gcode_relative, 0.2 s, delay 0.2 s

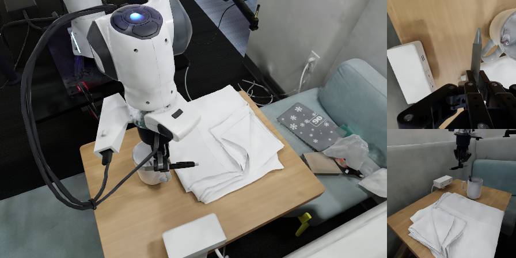R 593 -30 197, 8 -3 -100, -90 42 -9, 11. Camera 882 -125 717, -52 32 -79, 52 85 0

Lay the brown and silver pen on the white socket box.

G91 G1 X23.0 Y-2.4 Z-10.9 A0.1 B0.1 C2.1 S0.2
